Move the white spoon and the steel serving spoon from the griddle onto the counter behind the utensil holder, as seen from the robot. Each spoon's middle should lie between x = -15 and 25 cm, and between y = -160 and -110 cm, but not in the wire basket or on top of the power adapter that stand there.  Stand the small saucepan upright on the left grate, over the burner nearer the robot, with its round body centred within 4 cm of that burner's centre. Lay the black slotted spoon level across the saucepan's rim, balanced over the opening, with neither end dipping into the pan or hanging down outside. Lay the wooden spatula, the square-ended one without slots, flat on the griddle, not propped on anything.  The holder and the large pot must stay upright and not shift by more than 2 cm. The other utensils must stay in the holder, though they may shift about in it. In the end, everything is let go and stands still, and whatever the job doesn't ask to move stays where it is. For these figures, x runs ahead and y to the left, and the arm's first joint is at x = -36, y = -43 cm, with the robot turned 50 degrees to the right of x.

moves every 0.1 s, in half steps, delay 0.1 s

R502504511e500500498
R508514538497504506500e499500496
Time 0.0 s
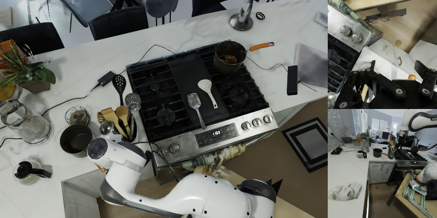C563 R458752310511599509435513425085e560683256

R521528579496508512500e498502489
R540542628495514519500e497502481
R566556667495520528500e494504473
R600564695498524534500e494506464
R640566710506530539500e493508458
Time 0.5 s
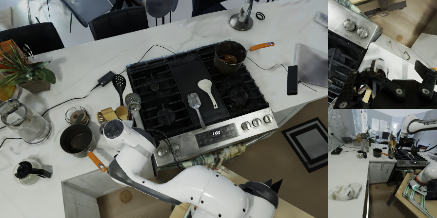C563 R464758331503600507429507430085e558683255

R680562708514534541500e490510450
R720556692524540538500e487512441
R665532616520528526500e495512446
R683526593525530520500e491514442
R698522577532534517500e486514439
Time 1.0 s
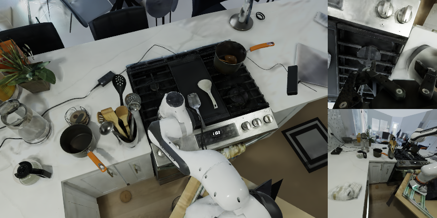C563 R498772370485598516415495448085e554683252

R737524574536540516500e478516438
R761526551537542510500e471516441
R742522522534538506500e471516444
R689512499528530501500e474516449
R620502487520520499500e479514456
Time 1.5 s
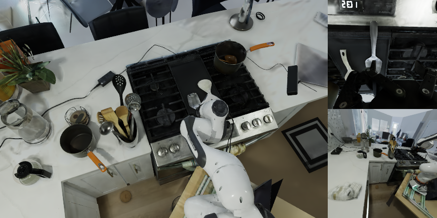C563 R543779385486592538405498470085e551684247

R553490484514510500500e486512461
R514484488510504502500
R497482491508500501500
R495482491508500501500
R495484491506500501500
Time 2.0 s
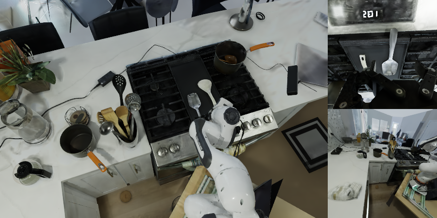C563 R555780384489590543403500476085e549685245

R493484491506500501500
R495486491
R499490492
R501496494
hold
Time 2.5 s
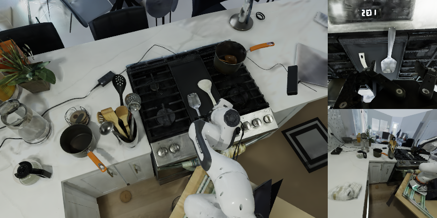C563 R554778383489588545403500476085e548686242

hold
R501502504
R501502504
R501502504
R499502504
R499502504
R499502504
R499502504
R499502504
R499502504
R499502504
R499502504
R499502504
R499502504
R499502504
R499502504
R499500504
R499500504
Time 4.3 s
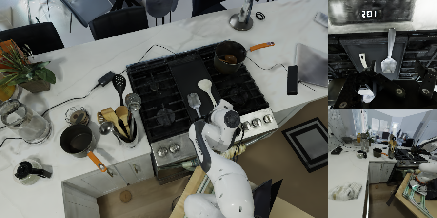C563 R554778382489588545403500476085e548686242

hold
hold
hold
hold
hold
R496512513502500502470
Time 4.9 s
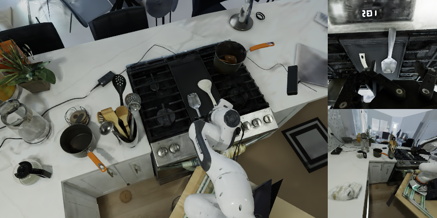C563 R554778383489589545403500476085e548686243

R491524529502500502470
R484546548502498502471
R477562563500498502486
R477566567
R481562566
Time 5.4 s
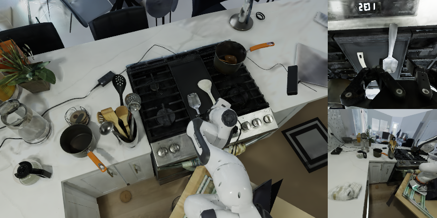C563 R552783389489588547403500477055e549684251

R487548557500498500500
R491536545
R493518527
R496506513
R497496506
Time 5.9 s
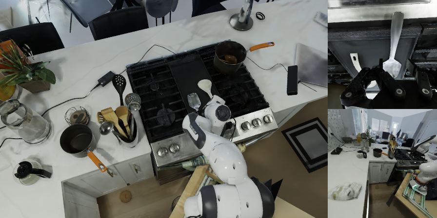C563 R550793397489588546403500476055e549682266

R498492502
R498494500
R498494498
R498496498
R498496498
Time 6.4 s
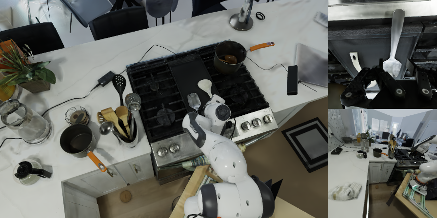C563 R550792398488588546403500476055e550682267

R498496498
R499496496
R501496496
R501496496
R501496496
R501496496
R501496496
R501496496
R501496496
R501498496
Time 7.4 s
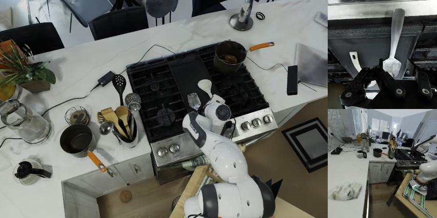C563 R550792398488588547403500476055e550682267

R501500496
R501502496
R499502494
R499504494
R499502496
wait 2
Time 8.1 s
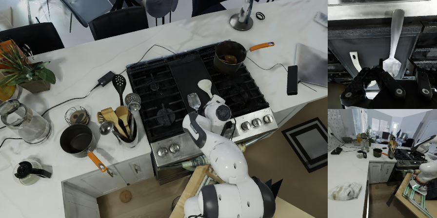C563 R550792398488587547403500476055e550682267

hold
R500524498
R500548498500498502500
R500560500
R501568506
R504560513
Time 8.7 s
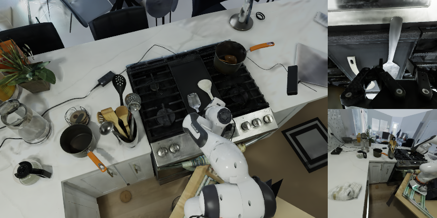C563 R549795395485587547403497474055e551682267

R505550519
R507538521499502494500
R507530521
R507526521
R507526521
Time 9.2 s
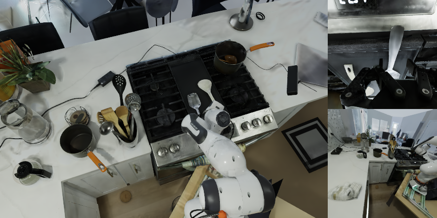C563 R549801395485587547403498474055e551682271

R507524521
R507522521
R507520521499500496460
R507520521499500496460
R507518521499502496460
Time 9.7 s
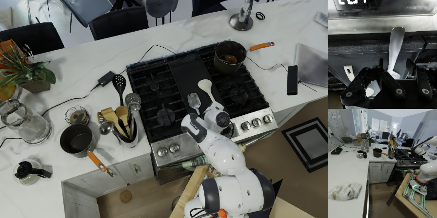C563 R549802395486587547403498474046e551682273

R505514519499502496462
R502510512500502498476
R499508504498500500484
R499508496498500500485
R500508490498500502485
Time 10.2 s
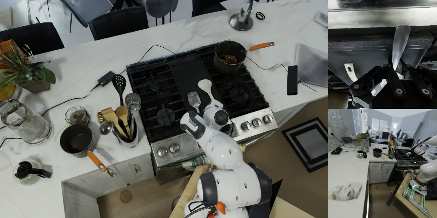C563 R550803399488587548403500475016e550682277

R500508490
R500508490
R500508490
R500508490
R500508490
R500508490
R500508490
R500508490
R500508490
R500508490
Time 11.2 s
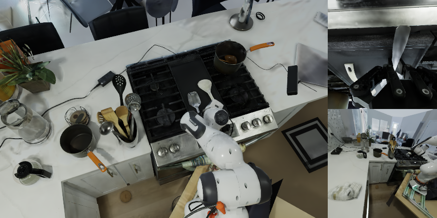C563 R550803399487587548403500475016e550682277

R500508490
R500508490
R497482493
R497456495
R486416510498494500490
R478376523500490502490
R455370549505478505490
R436382568509466506490
R422414582509456506490
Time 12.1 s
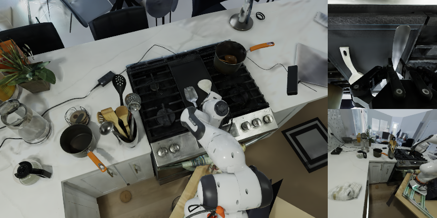C563 R544793405483587545405498468016e550682276

R410444593509450506490
R406466604509448506490
R408480615509448506490
R409482619509448506490
R411478621509448508490
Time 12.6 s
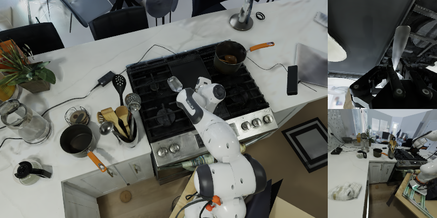C563 R526785419465584542421497439016e548684286

R408474617509448508490
R402470614509448508490
R392470604509448508490
R383470594509448510490
R373474580508448511490
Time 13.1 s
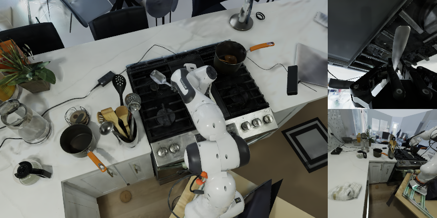C563 R507785437450581530446497416016e541692306

R371476572508448511490
R367478557508450511490
R367478545506452513490
R365480530504456513490
R367480519504458513490
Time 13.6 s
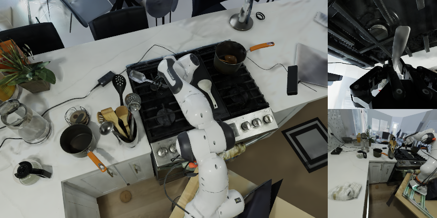C563 R478788445438577513476497403016e535704322

R369482509504460511490
R370484503505462509490
R368486499503462507490
R368488499503462505490
R372494501506462503490
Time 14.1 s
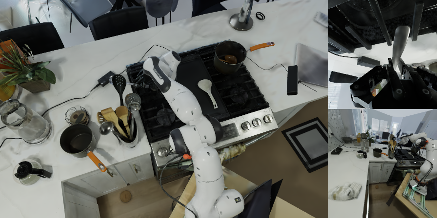C563 R449791442430571496502497400016e529718333

R376500504506464503490
R399526510506472501490
R423550514504480501490
R460556522502492498490
R488550524
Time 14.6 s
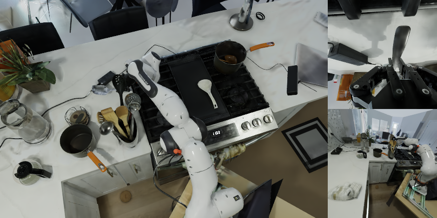C563 R424800438430569481524499403016e519741340

R508526526
R518504523503504496490
R521490522503504494490
R521490520503504494490
R521490518503504494490
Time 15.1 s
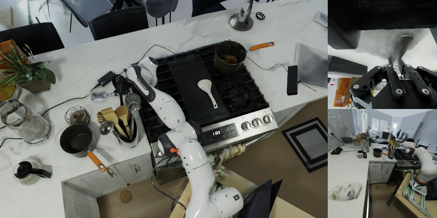C563 R420809438429568481525499403016e517753342

R521490518503504494490
R521490518503504494490e508502503
R521490518503504494490e508502503
R521490518503504494490
R521490518503504494490
R521490518503504494490
R520490513501502494490
R515490509
R511490506
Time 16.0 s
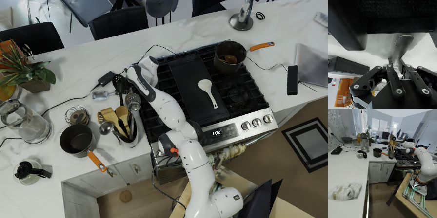C563 R422809440430569483524500403016e517753342

R506490501
R502490498e504500501
R498490498e502496500
R494490497
R494492497e500492500
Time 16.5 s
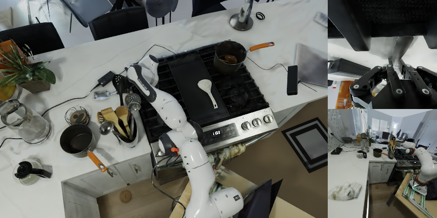C563 R424809441432571483524499403016e518754343

R496496497e498490498
R496500497e498488498
R495498495
R496498497e498486498
hold
